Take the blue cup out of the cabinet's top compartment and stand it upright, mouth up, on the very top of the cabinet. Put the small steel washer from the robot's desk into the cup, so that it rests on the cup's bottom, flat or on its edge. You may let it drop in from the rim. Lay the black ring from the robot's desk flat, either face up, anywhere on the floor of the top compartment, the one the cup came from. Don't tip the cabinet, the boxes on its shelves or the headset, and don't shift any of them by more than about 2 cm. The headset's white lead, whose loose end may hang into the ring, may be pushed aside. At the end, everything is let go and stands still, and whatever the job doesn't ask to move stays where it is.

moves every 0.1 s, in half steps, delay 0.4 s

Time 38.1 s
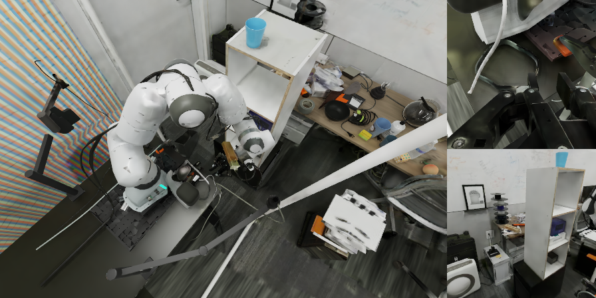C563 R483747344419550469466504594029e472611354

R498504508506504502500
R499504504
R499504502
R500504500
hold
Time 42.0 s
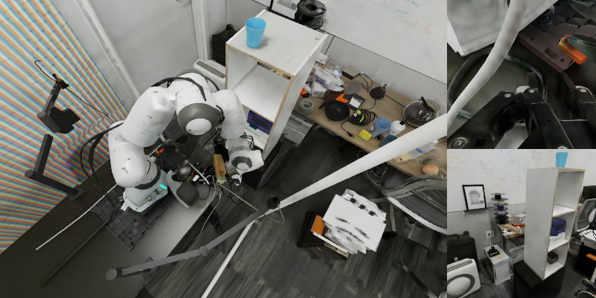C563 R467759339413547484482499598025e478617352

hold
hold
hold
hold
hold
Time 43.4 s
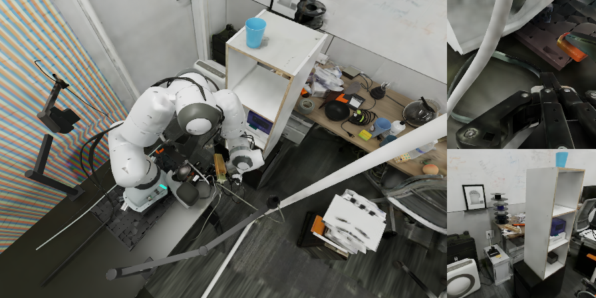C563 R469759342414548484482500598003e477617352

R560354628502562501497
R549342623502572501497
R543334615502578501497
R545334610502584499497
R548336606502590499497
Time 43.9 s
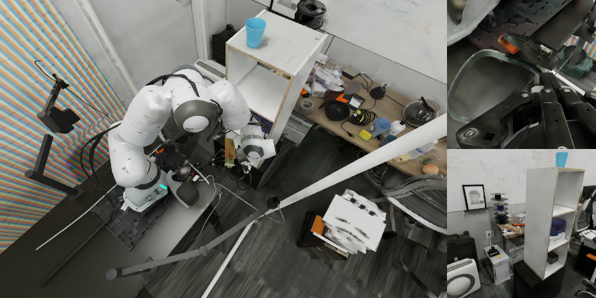C563 R482744363413549504506501600003e473612351

R558350599504596499497
R570364592504600501497
R586388579504604501497
R597408570502604501497
R605424562504604501497
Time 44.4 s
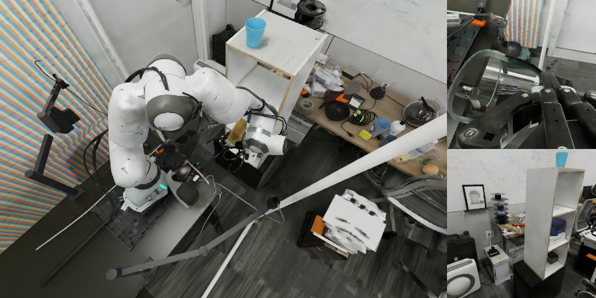C563 R494718385428550548555501583003e460598344

R609434555504604501497
R614442562504604501497
R615448573504602501497
R607464604503590503497
R600480627503578503497
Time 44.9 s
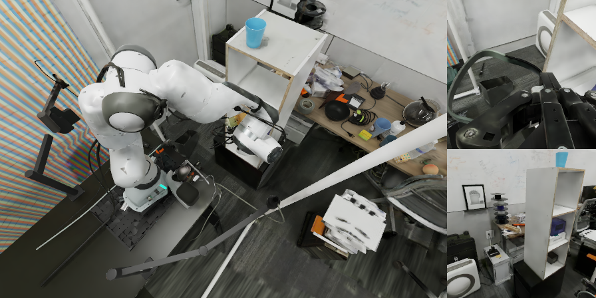C563 R515702398474550583595499531003e444589339

R587502646505558504497
R582520655506544502497
R578532639504530501497
R578542623502524499497
R564552586501514498497
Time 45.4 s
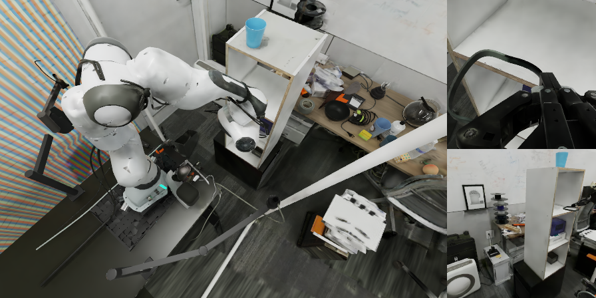C563 R536697416524549584596499473003e437586342

R551558555501508496497
R537552531502504494497
R530542519500502494497
R522522516502500494497
R521506516502500494497
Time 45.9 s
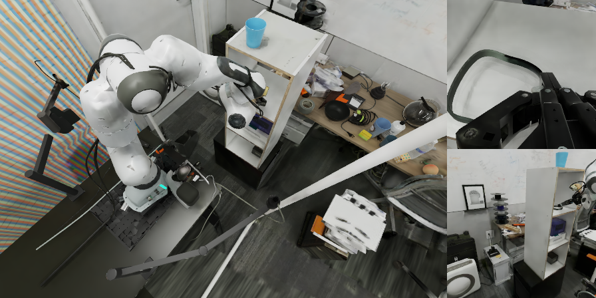C563 R544703435535548580591502459003e445591351

R515506512
R515506512
R515506512
R515504512
R511506511
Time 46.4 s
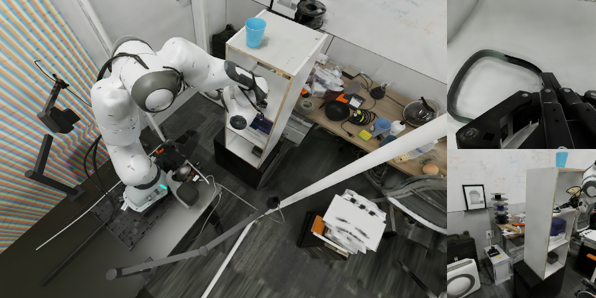C563 R546708436536548580591502458003e449594354

R508506508
R502506507
R499506504
R496506501
R496506501
R494506498
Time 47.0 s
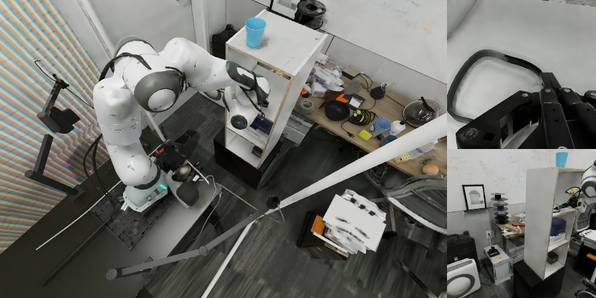C563 R548708437537547580591500458003e450594355

R494506498
R494506498
R494506498
R494506498
R494506498
R494506498500500500523
R494506498500500500523
R496504499500500500521
R499498498500500500511
R496498499
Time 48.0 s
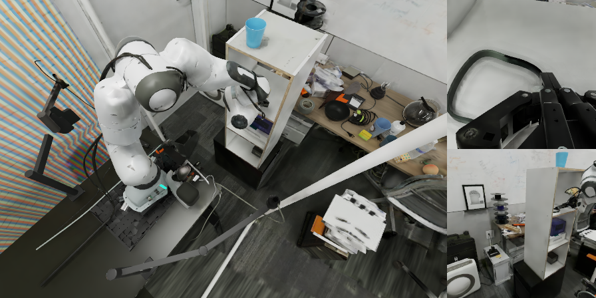C563 R548708437537547580591500458005e451595355

R496498499
R496498499
R496498499
R496498499
R496498499
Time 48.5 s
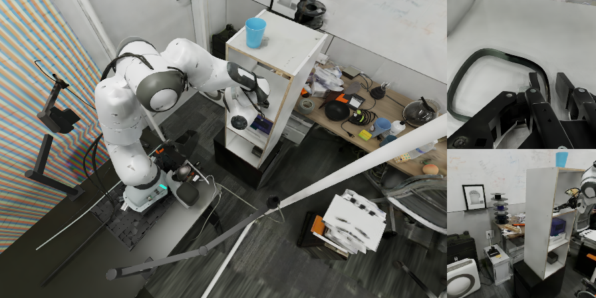C563 R548709437537547580591500458026e450594355

R496498499
R496498499
R494472492
R492448485
R478434459
R468418435
R453410398502500501510
R442408372502502501510
R435412366504502499540
R433416372506500500535
R440426399508500500540
R450434424508498500539
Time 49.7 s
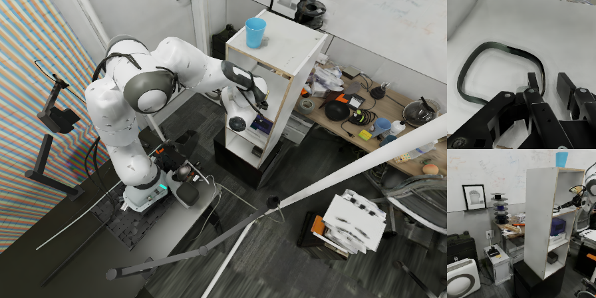C563 R544704427537549579591499458036e443590350

R466446456508498500529
R479454478506498500519
R489462489506500502510
R495466495
R497466495
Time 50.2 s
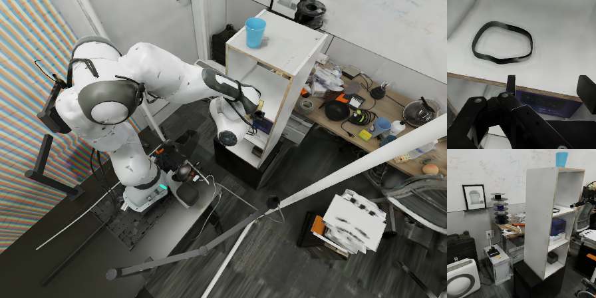C563 R535697409538549579591499458078e431584340

R499466496
R499468496
R499476496
R497488497
hold
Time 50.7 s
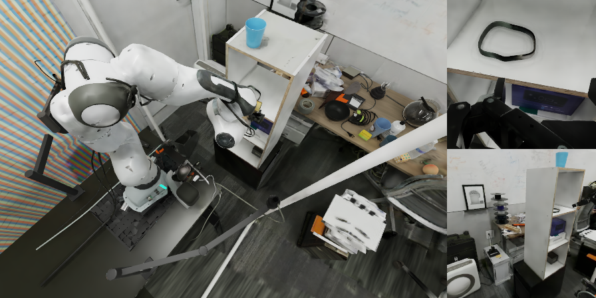C563 R534695408537548579591500458088e428584338

R498504501
R501506502
R503504503
R504504501
R506504502
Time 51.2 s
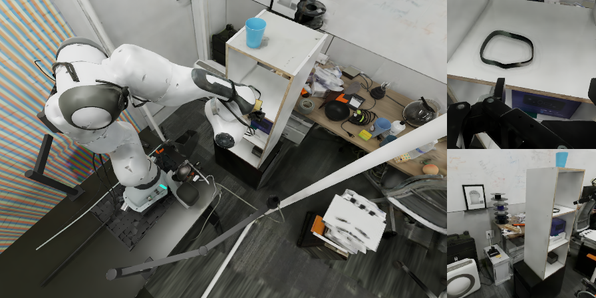C563 R533691407537547580591500458088e425583336

R506504502
R506504502
R506504502
R506504502
R506502502
R506500502
R504498501
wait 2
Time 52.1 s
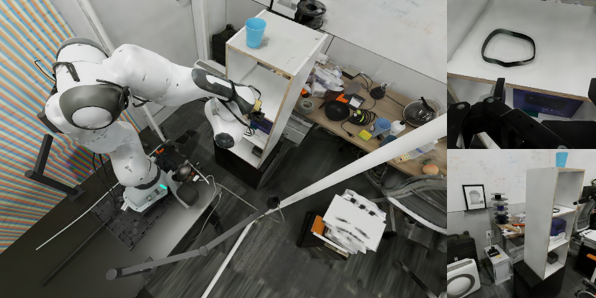C563 R533692408537547580591501458088e425583336

hold
hold
hold
hold
hold
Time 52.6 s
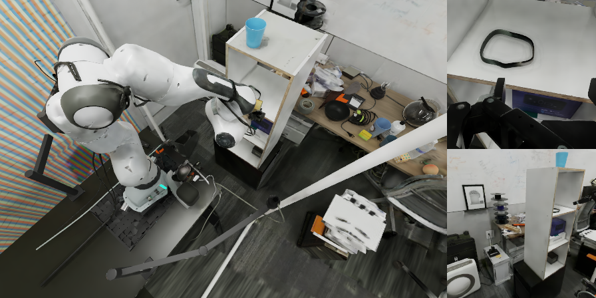C563 R534692408537547580591500458088e426583337

hold
hold
hold
hold
hold
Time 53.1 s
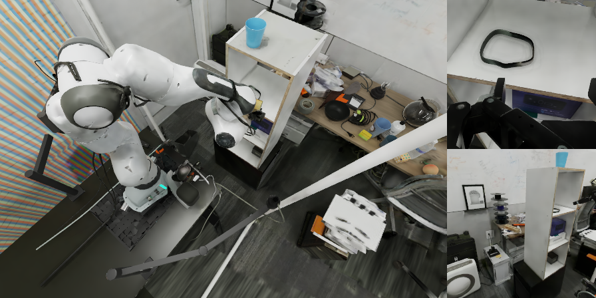C563 R534692408537547580591500458088e426583337

hold
hold
hold
hold
hold
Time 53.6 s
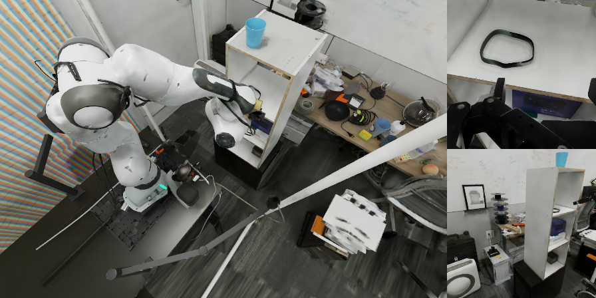C563 R534692408537547580591500458088e426583337

done
